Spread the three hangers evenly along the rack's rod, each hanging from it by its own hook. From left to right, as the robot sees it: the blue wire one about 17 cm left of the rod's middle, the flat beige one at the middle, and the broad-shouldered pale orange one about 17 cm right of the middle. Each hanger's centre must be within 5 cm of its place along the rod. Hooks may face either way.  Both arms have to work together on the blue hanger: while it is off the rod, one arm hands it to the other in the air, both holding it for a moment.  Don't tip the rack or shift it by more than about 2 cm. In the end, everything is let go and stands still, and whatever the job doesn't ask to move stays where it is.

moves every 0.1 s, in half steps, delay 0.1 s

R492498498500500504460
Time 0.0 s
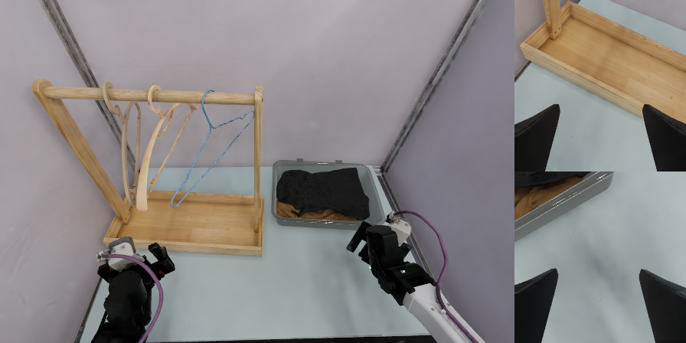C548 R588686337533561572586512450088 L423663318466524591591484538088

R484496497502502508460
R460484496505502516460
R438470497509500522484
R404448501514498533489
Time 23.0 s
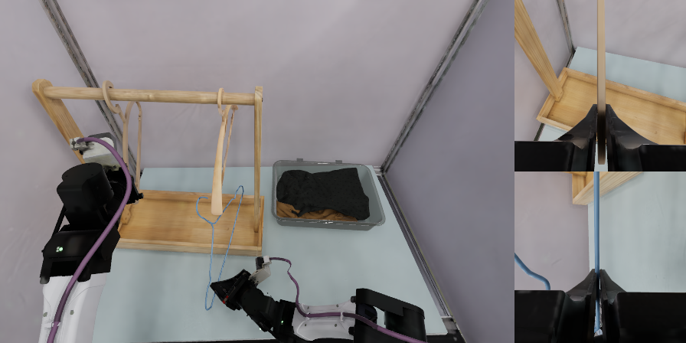C548 R467692310431528567538593500004 L420613345475523594596498526008

L548496492494532500493
L573494484496548500493
L589492476496560500493
L585492472498556500493
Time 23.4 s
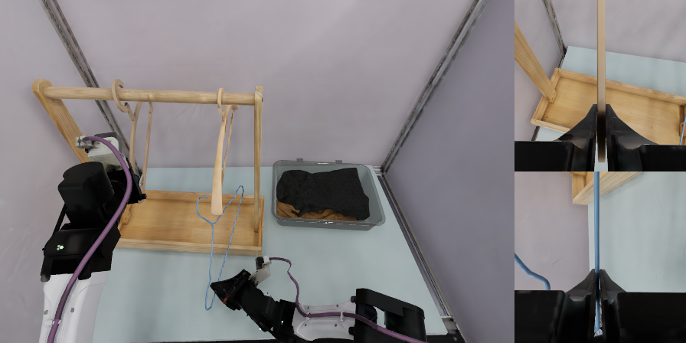C548 R467692310431528567538593500004 L424614346485525596599498516008

L574490472502548500492
L551496475502532500493
L533502476502518500493
L519498481504510500493
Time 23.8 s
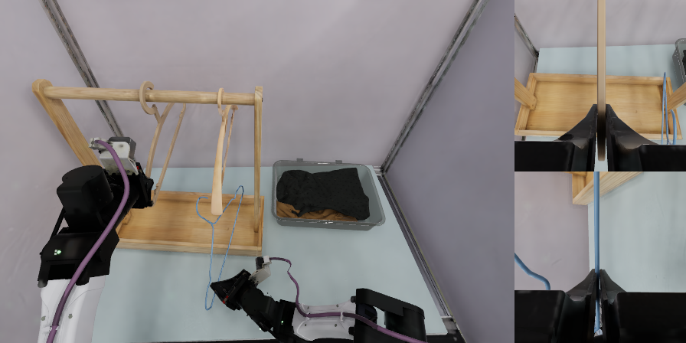C548 R467692310431528567538593500004 L432615344504527596600498497008

L515496485504506500493
L511494489
L513492489
L511492487
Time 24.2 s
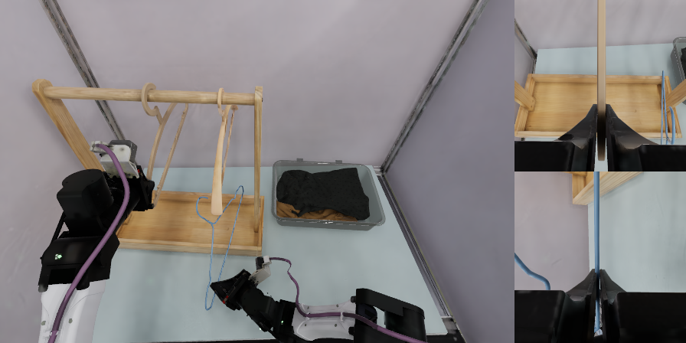C548 R467692310431528567538593500004 L433616343505526596600498496008

L511492487
L509492486
L509492488
L506494492
L504496498
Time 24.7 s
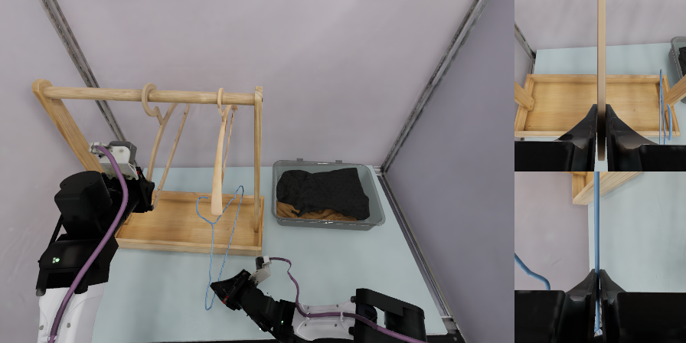C548 R467692310431528567538593500004 L433615342506525597600498495008

L504498498
L504498498
L504498498
hold
hold
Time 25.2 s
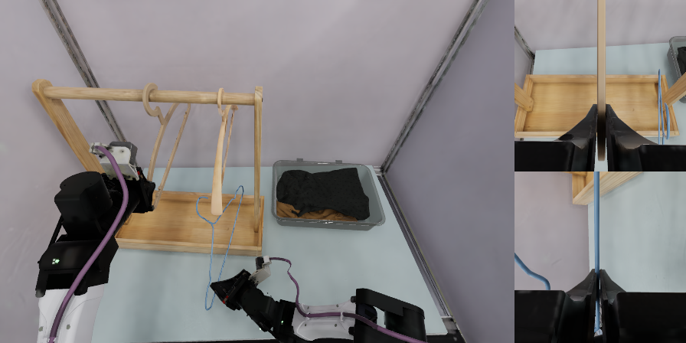C548 R467692310431528567538593500004 L434615342506525597600498494008

hold
L500498500500500500540
L500498500500500500540
L498498500500500500535
L496500502
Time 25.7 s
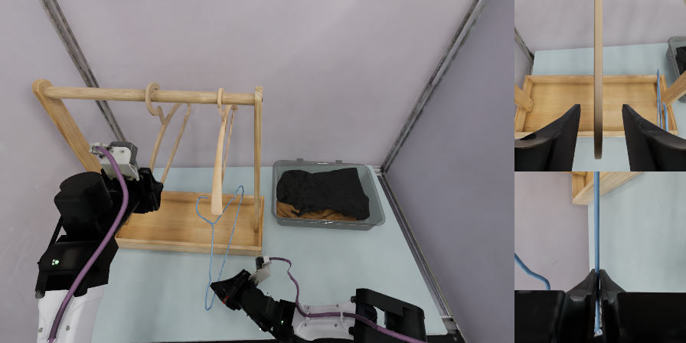C548 R467692310431528567538593500004 L435615342507525597600498493046

L496502504
L496502504
L496502504
L496504492496498500500
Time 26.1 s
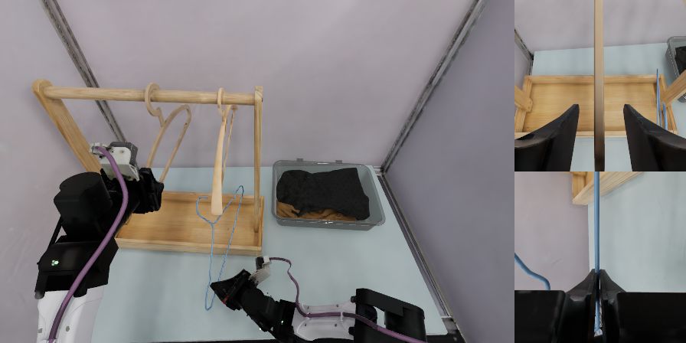C548 R467692310431528567538593500004 L435615341507525597600498493047

L497506482
L498508452494500500500
L498504424
L500496390500502498500
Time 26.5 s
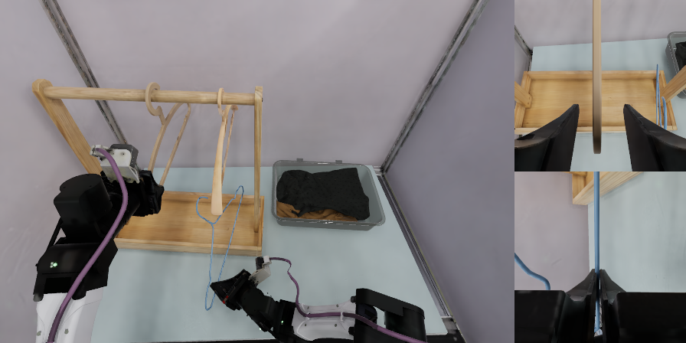C548 R467692310431528567538593500004 L435616339508527596600498493047

L496494372504502498500
L503522396506504490500
L514554431509506484500
L527598477505510476500
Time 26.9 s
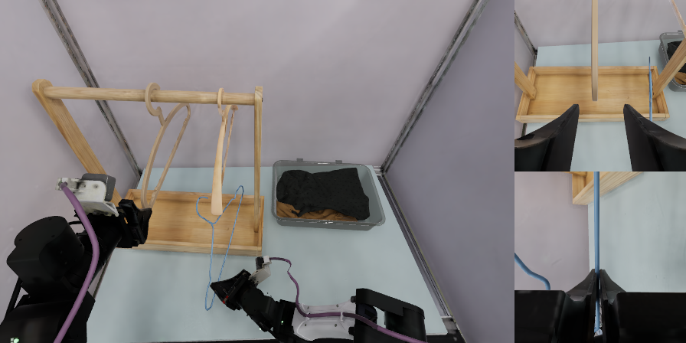C548 R467692310431528567538593500004 L435613319508520598600497492047

L532608510509512470500
L537610526514512467500
L539602524520510465500
L541592520524510465500
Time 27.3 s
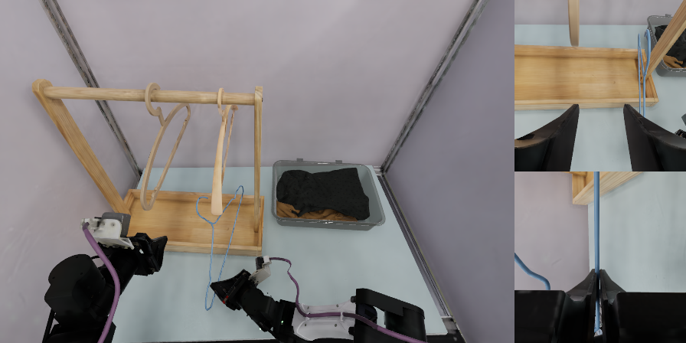C548 R467691310431528567538593500004 L439636316516521597598485487047

L543590518524510465500
L539582516522510469500
L533572514517510473500
L523546511513506481500
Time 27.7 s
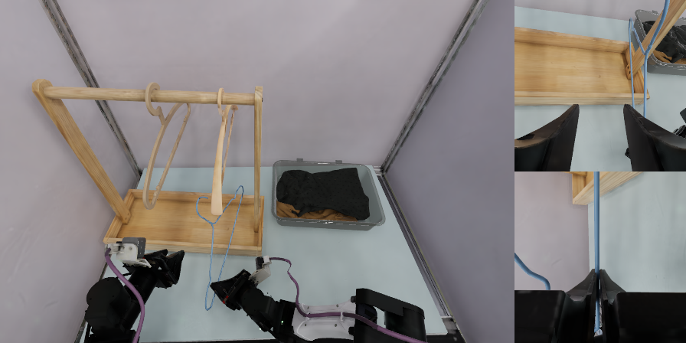C548 R467691310431528567538593500004 L445656317522514596594472482047

L520528509511506487500
L514506507508504490500
L508498506508502492500
L504494506506500494500
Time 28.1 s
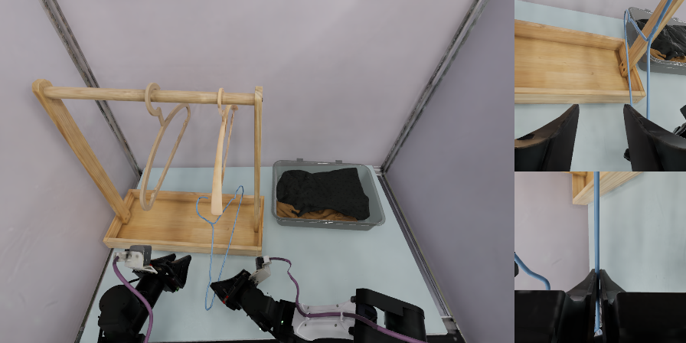C548 R467691310431528567538593500004 L447663318525511596592467479047

L504496504504500496500
L504498504
L504500504
L502500504
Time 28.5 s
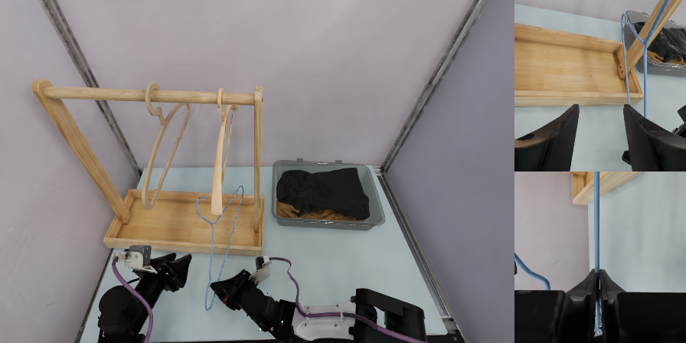C548 R467691310431528567538593500004 L447662318526509596592467478047

hold
hold
hold
hold
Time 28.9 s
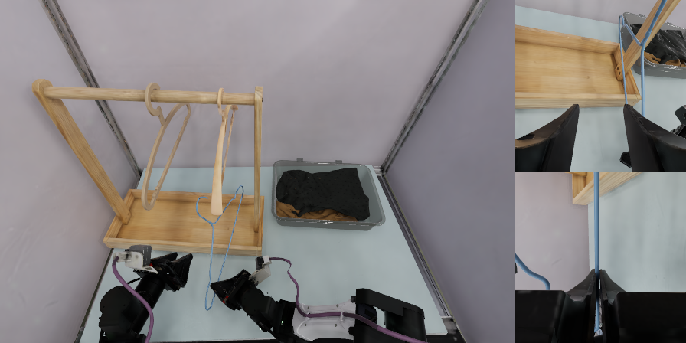C548 R467691310431528567538593500004 L448662319527508596591466477047

L498504500
L498504500
hold
hold
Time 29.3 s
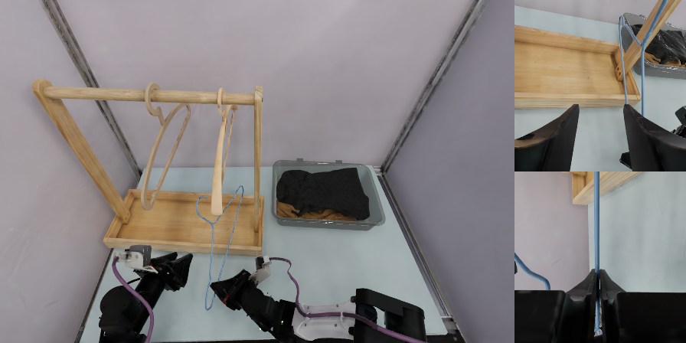C548 R467691310431528567538593500004 L448662319526508596591466478047

hold
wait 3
L498500504500494500500
L496498508500488502500
L516494509502484502500
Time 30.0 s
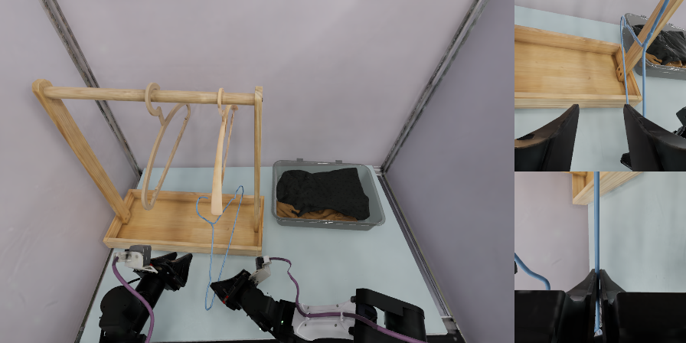C548 R467691310431528567538593500004 L448662319525508596592466479047

L529488511504484502500
L551482513504488502500
L555476517506486500500
L549480526508488498500
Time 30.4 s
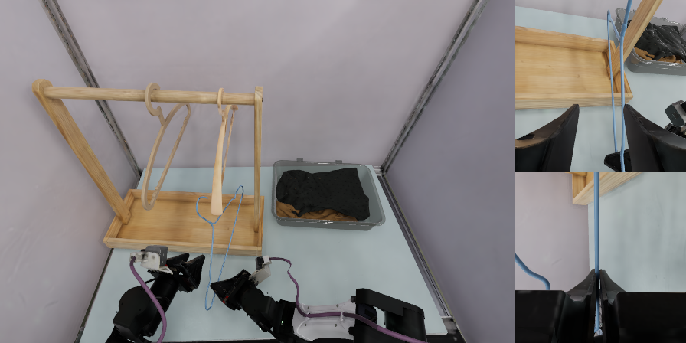C548 R467691310431528567538593500004 L458663318528509595592468476047

L543478530512490495500
L524486541512490493500
L520504545510492493500
L516520537504496496500
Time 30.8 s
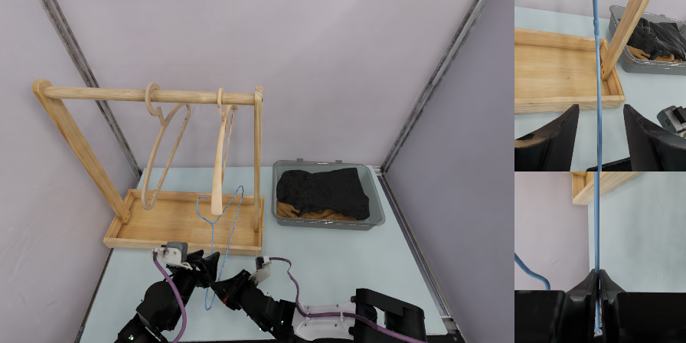C548 R467691310431528567538593500004 L466664322528509596592470476047

L513524527502498498500
L507504516
L503488510506498494500
L500482506506498494460
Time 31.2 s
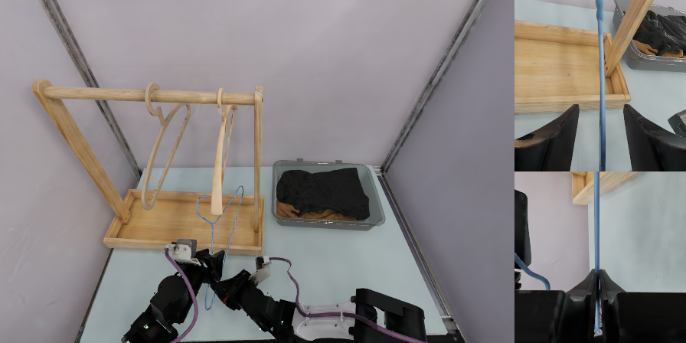C548 R467691310431528567538593500004 L468670325527512596593471478047

L500484504506498496460
L500486504504498496464
L500486504504498496492
L502488502
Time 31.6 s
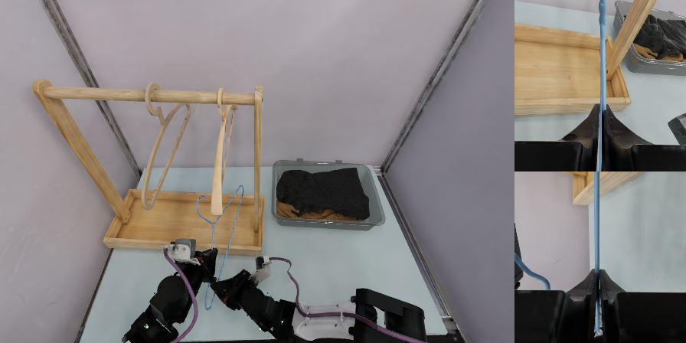C548 R467691310431528567538593500004 L468670326526511596593470478004

L502488502
L502488502
L502488502
L502490502
L502490502
L502490502
L502492500
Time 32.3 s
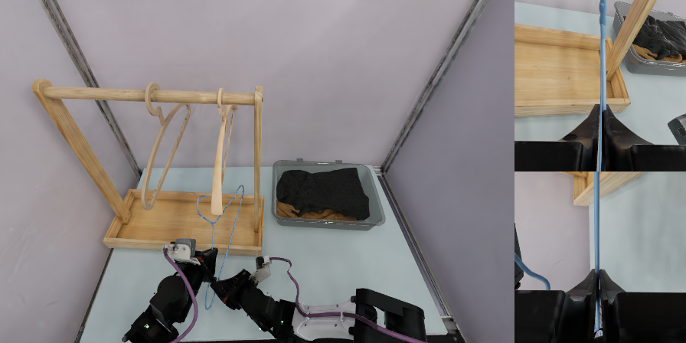C548 R467691310431528567537593500004 L468669326526510596593470478004

L502492500
L502492500
R500504498 L502494500
L502494500
L502494500
L502494500
L502494500
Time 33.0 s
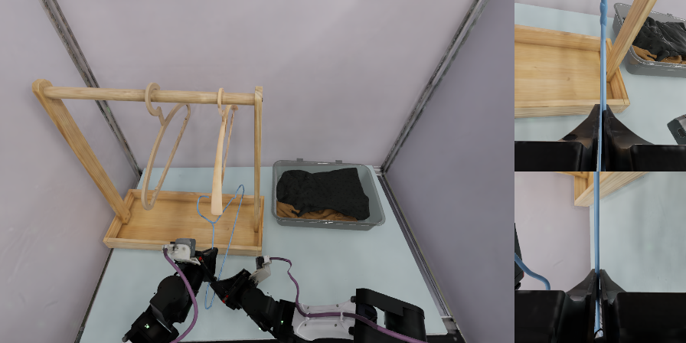C548 R467691310431527568537593500004 L468669326525510596593470478004

R502504500 L500494500
R502504500 L502496500
R502504500 L502496500
R502504500
hold
R502504498
R502504498
R502504498
R502504498
hold
R500504498
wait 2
R502504498500500500533
R502504498500500500533
R502502500500500500528
R502496502 L496510500496500506496
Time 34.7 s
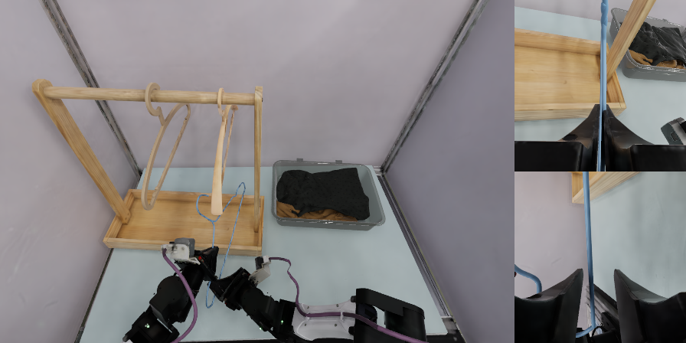C548 R467692309431529566538592500035 L469667326526507596592468478004

R502496504 L494514500496500506496
R502496504 L494514500496500506496
R502496504 L496514498496500506496
R508494500 L498514498494500506496
R514492495 L498514498496500506496
R533488482502504502500 L492514498496502506496
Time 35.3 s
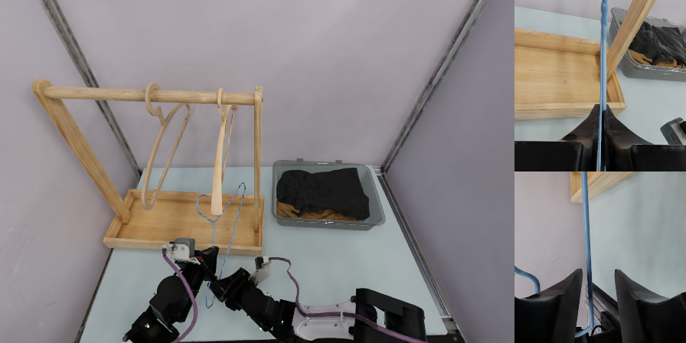C548 R468692309431529566539592500035 L469668326526508596592468478004

R546476468 L490512496498506504496
R566454461502504504540 L470516494498506502496
R580448454502502504540 L446518497
R580452462500502504533 L424526496
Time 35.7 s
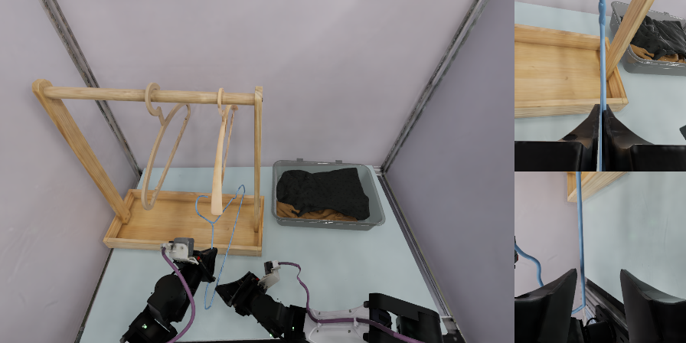C548 R475691305432529567540592500061 L466668326527509596592468477004

R578462472500502502507 L418544492498504502496
R555478483 L418554492494506502496
R541492486498502498500 L424554492496508502496
R520502491 L428548494496510502496
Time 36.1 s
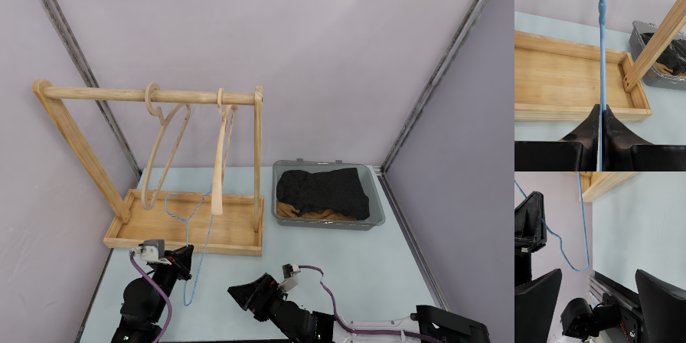C548 R486683301431526567536593501080 L448668327519505598593468484004

R512508493 L426542494500510502496
R506508494 L418532498502506502496
R504504494 L408530501502504500496
R504504494 L408512505498502502496
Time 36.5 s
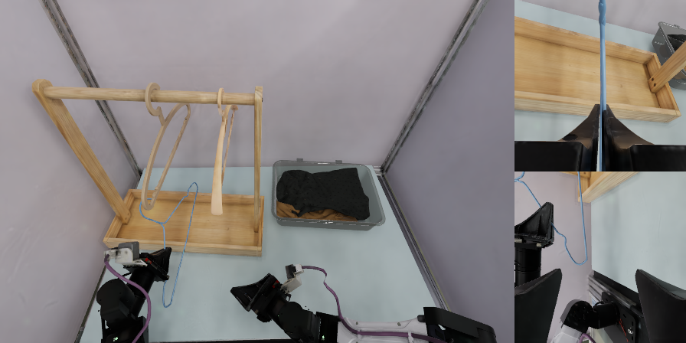C548 R488683301431527568537593501080 L431673327512508599594467491004

R504504494 L407492509498502504496
R504502494 L425440518499504512496
R504500496 L434392529503506520496
L450362532503506524496
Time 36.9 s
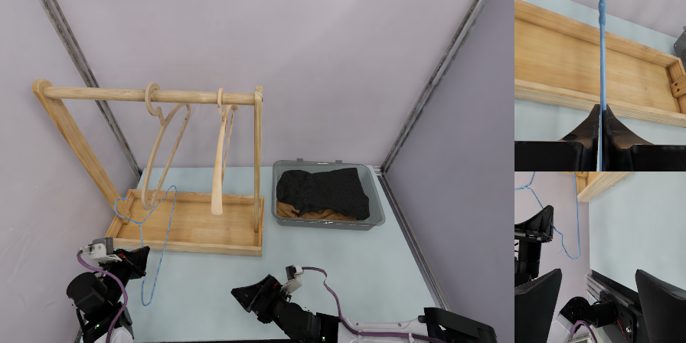C548 R488684301432528567538592501080 L414672330507513599594465497004

L456362532499506520496
L458378530493504516496
L459388528489502511496
L459396528489500511496
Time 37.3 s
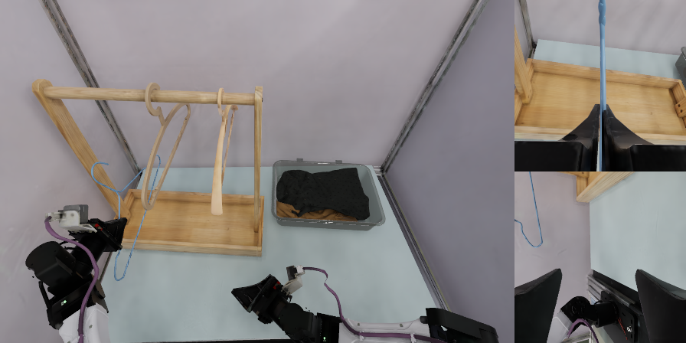C548 R488684301432528568538593500080 L406644337508508599598480493004

L459396526489500511496
L461404526489500511496
L461410526490500509496
L463420522490498507496
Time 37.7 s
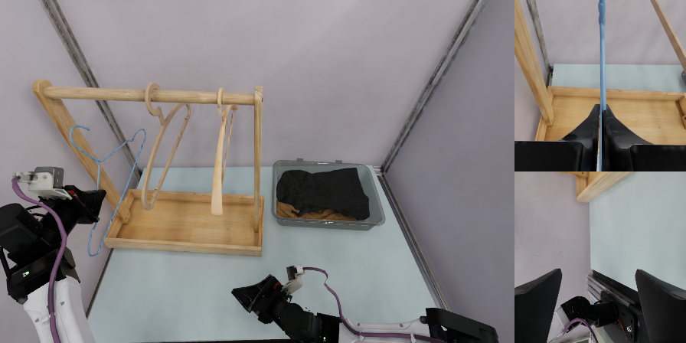C548 R488684301432528568538593500080 L399621343508507599599490493004

L463426520490498507496
L467436518490498505496
L467444518492498506496
L473466513492498504496
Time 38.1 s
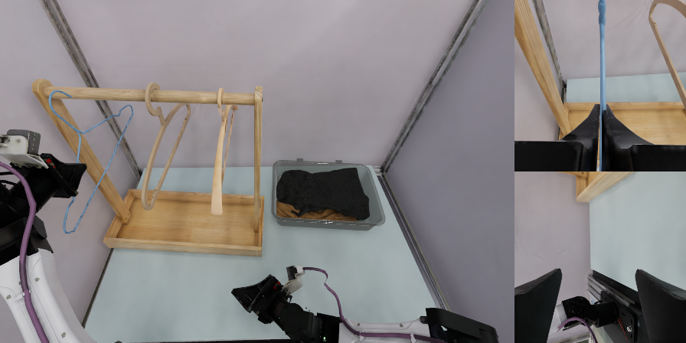C548 R488684301432528568538593500080 L394603347508507599600497492004

L478482509494496502496
L484504503492496498496
L488512499494496498496
L488516499494496496496
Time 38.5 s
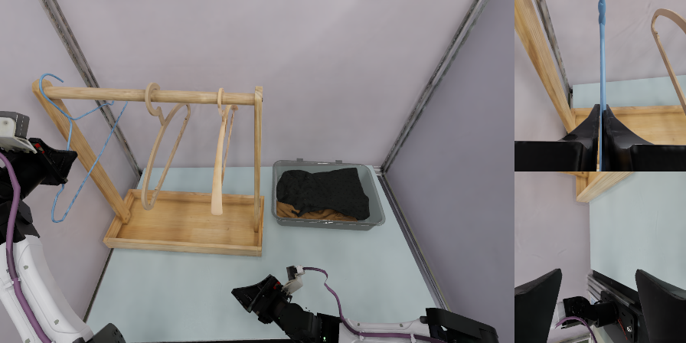C548 R488684300432528568538593500080 L393597349508507599600500492004

L488516499494496498496
L488516499496496498496
L488514501
L488512501
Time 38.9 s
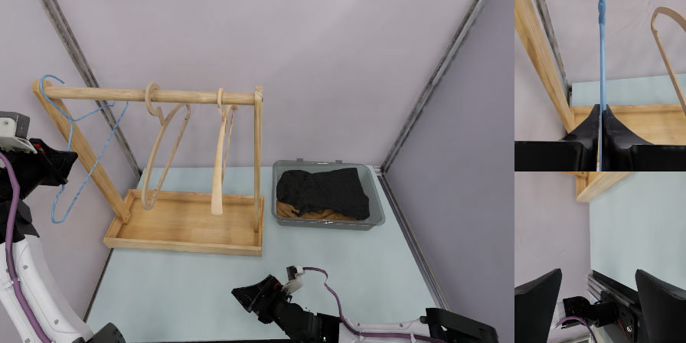C548 R488684300432528568538593500080 L393597349508508599600500492004

L490512501
L492512502
L494512504
L496510504
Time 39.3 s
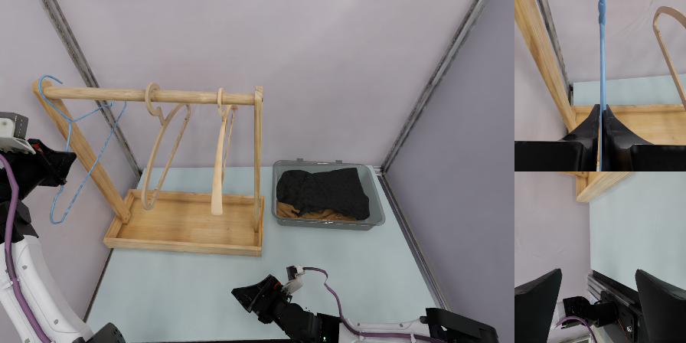C548 R488684300432528568538593500080 L392598349507508599600499493004

L498508504
L498504502
hold
hold
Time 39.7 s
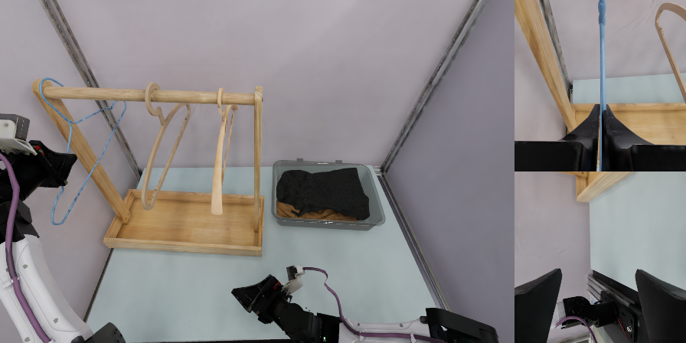C548 R488684300432528568538593500080 L391599349507510599600498493004

L500496500
L500496500
L500496500
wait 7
L498496506
L497498512500498500496
L497500528498496502496
L500496540
L505492552
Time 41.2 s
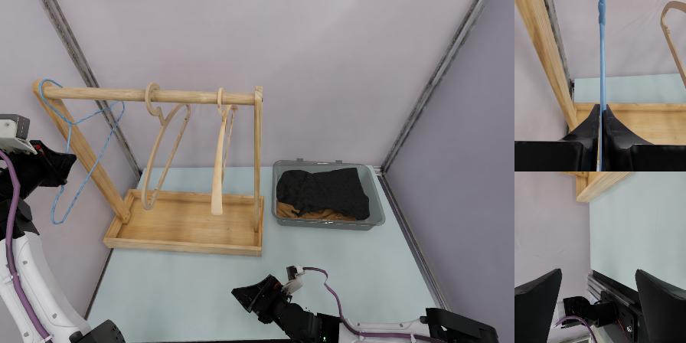C548 R488684300432528568538593500080 L389601351505511599600498496004

L515492559500498502496
L517492561502500504496
L515488559504498504496
L514500547506500504496
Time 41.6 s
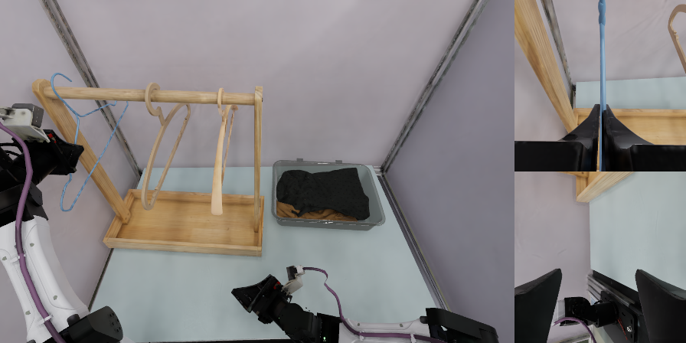C548 R488684300432528568538593500080 L389602360504512599600499496004

L514510535508500506496
L515524523506502504496
L517536515
L522524503504502502496
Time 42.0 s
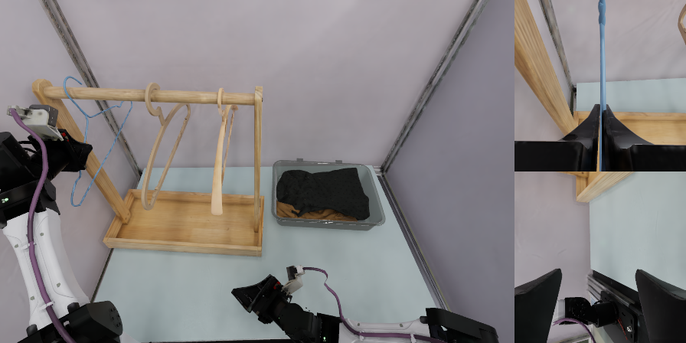C548 R488684300432528568538593500080 L388609367504514599600498497004

L528506493508504504496
L533494490506504502496
L530492492
L528490493
